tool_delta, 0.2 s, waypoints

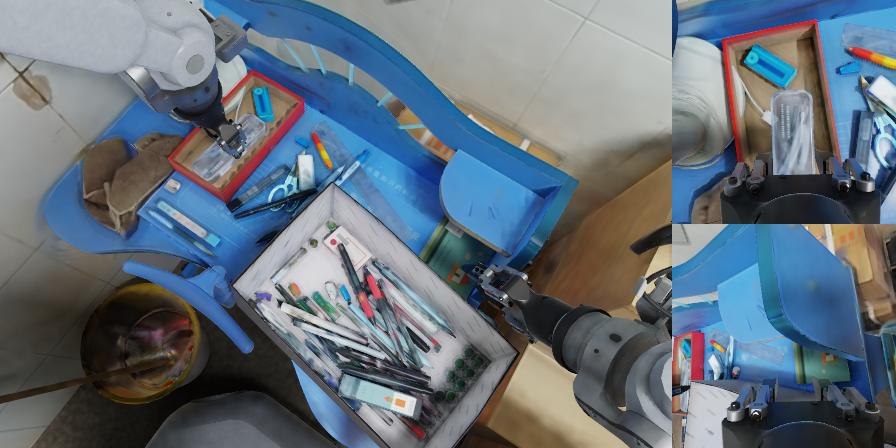R 190 649 143, -33 80 51, 60 59 -54, 40. L -171 735 381, 3 100 9, 75 4 -66, 48. Camera 780, 1 95 32, 100 -1 0

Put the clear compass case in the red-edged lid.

R500500500500500500500 L500498507501500500485
